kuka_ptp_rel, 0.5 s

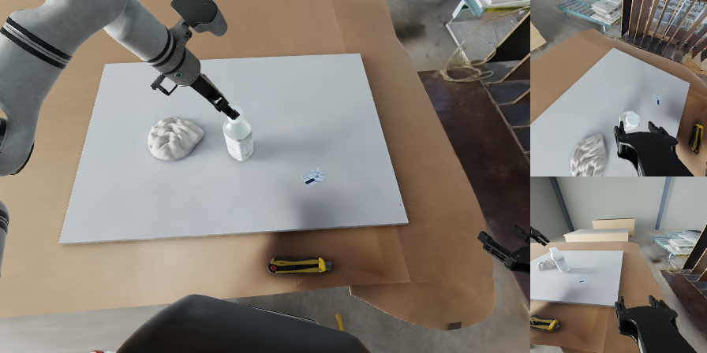R joints -9 95 -38 -95 -96 -92 128, 335 -418 202, 76 33 -56, 38 -92 -2, 63. L joints -66 -72 102 60 101 89 -166, 497 173 249, 31 -28 -91, -67 -74 0, 62. Camera 132 7 721, 41 9 -91, 21 -98 0

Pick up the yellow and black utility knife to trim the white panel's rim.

L: PTP_REL {A1 0.16, A2 -1.33, A3 0.36, A4 12.13, A5 0.03, A6 4.53, A7 -8.54}
L: GRIP(62.6)
